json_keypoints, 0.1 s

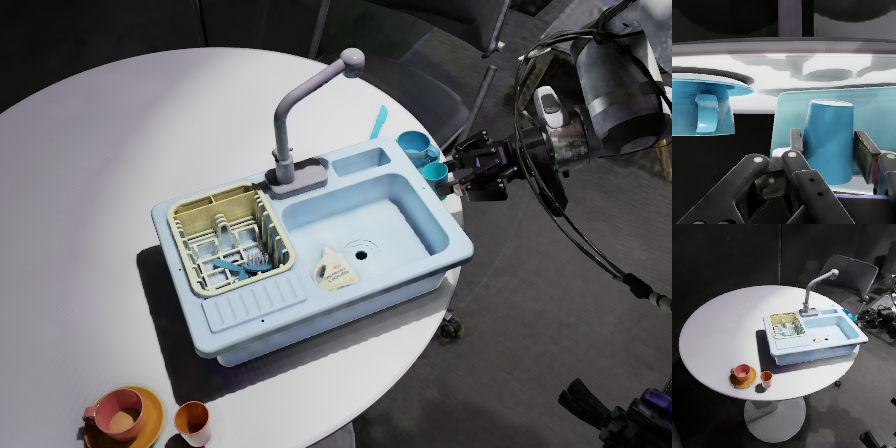R 608 -229 55, 66 66 -36, -70 72 3, 38. Camera 262 414 772, 43 -49 -76, -75 -66 0
{"arm": {"points": [528.6, -307.8, 98.6, 628.3, -249.9, 54.3, 587.7, -208.1, 56.1]}}

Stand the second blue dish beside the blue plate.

{"arm": {"points": [537.0, -312.4, 81.9, 624.8, -242.7, 37.9, 610.9, -228.1, 37.9]}}
